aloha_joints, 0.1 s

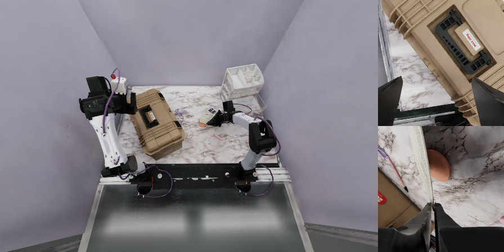R joints 12 100 59 -18 -25 56, 357 -122 65, 36 52 -77, -47 -61 -64, 4. L joints 17 80 118 -85 19 19, 269 339 371, 70 -12 -71, -17 -99 0, 86. Camera -173 42 953, 49 -2 -87, -2 -100 1
[0.291, 1.398, 2.062, -1.491, 0.333, 0.329, 0.99, 0.217, 1.751, 1.036, -0.307, -0.441, 0.984, 0.04]

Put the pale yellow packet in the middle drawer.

[0.291, 1.398, 2.062, -1.491, 0.333, 0.329, 1.00, 0.212, 1.713, 1.047, -0.301, -0.461, 0.979, 0.00]
